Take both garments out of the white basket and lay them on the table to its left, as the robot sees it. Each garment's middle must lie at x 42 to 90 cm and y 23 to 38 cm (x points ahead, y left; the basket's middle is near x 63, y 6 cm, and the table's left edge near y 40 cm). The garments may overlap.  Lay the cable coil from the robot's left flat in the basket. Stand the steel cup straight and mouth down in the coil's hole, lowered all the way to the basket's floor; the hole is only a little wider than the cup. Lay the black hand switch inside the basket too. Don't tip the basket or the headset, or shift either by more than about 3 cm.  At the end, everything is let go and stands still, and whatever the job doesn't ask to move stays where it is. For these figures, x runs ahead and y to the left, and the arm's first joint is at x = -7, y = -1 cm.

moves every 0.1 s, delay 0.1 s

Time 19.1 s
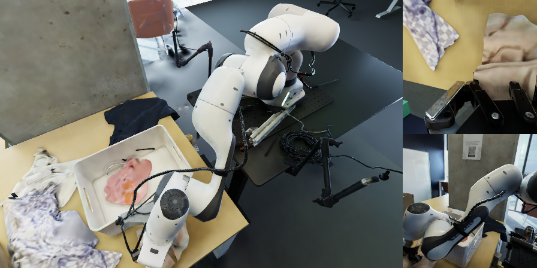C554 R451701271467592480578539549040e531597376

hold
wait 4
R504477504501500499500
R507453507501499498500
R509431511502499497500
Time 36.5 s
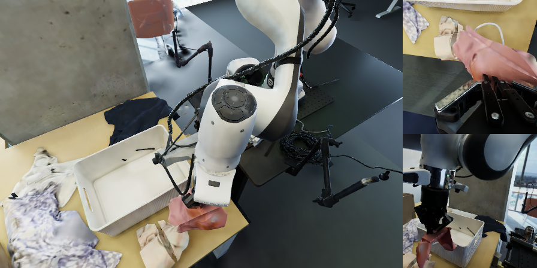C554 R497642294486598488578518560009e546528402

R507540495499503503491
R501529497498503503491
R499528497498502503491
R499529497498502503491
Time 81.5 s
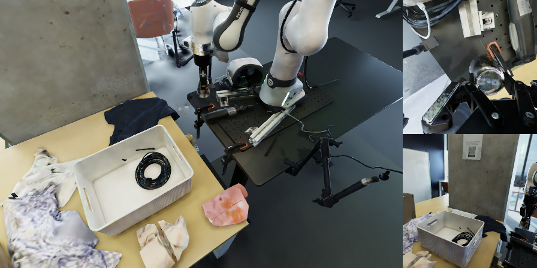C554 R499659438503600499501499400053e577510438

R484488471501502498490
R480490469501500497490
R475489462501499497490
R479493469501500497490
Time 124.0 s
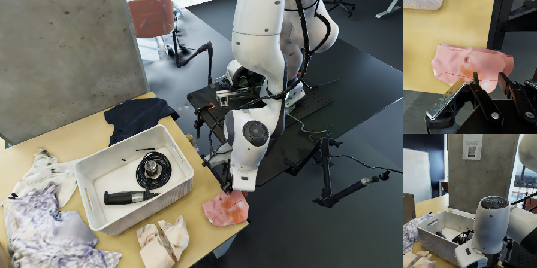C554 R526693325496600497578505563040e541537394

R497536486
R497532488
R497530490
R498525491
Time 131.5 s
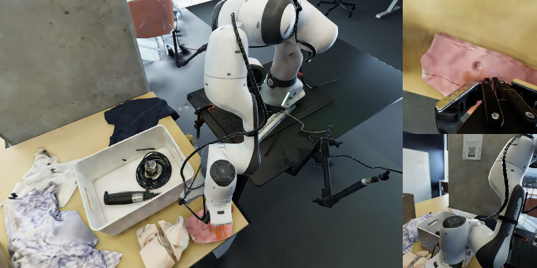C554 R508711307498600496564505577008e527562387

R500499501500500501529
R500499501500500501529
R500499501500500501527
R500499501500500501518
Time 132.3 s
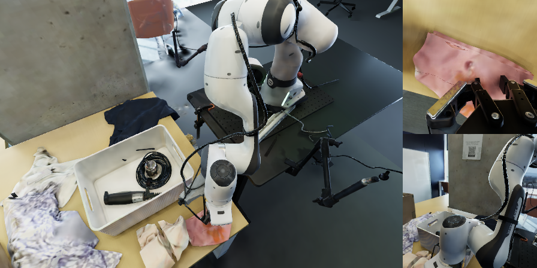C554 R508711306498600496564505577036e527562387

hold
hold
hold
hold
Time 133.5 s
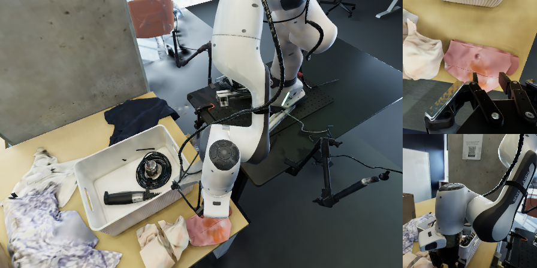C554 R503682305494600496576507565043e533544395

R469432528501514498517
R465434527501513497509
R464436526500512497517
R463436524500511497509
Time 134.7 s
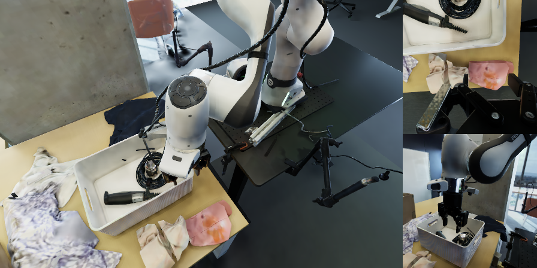C554 R484649318494600498589506545070e541528409

R498499498
R499500497
R499501498
R500501498
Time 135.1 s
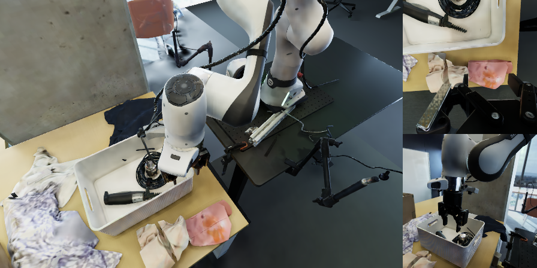C554 R484648318495600497589505545070e541528410

hold
hold
hold
hold
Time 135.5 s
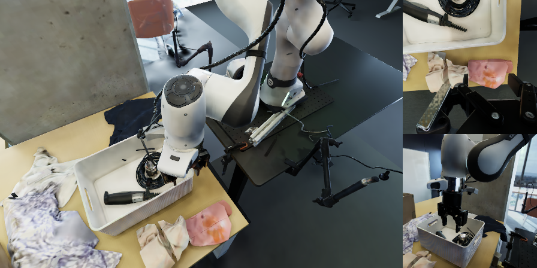C554 R484649317496600497589505545070e540528410

hold
hold
hold
hold
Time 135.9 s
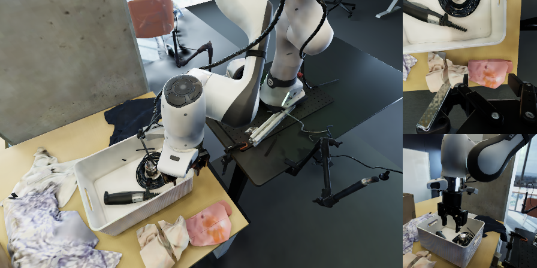C554 R484649317496600497589505545070e540528410

hold
hold
hold
hold
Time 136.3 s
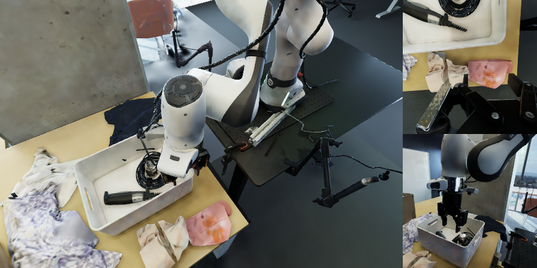C554 R484649317496600497589505545070e540528410

hold
hold
hold
hold
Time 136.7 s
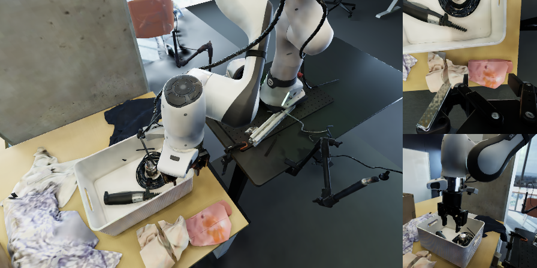C554 R484649317496600497589505545070e540528410

done
